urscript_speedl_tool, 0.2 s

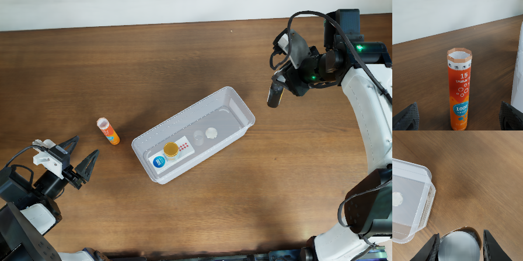R 202 684 402, -44 83 35, 67 4 74, 31. L -279 772 251, 55 13 83, 83 0 -55, 63. Camera 893, 0 93 36, 100 0 0

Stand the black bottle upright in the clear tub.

speedl(in_tool([0.077, -0.118, -0.011, 0.30, 0.00, -0.37]), a=5) # right
rq_move(255) # right
speedl(in_tool([0.000, 0.000, 0.000, 0.00, 0.00, 0.00]), a=5) # left
rq_move(91) # left
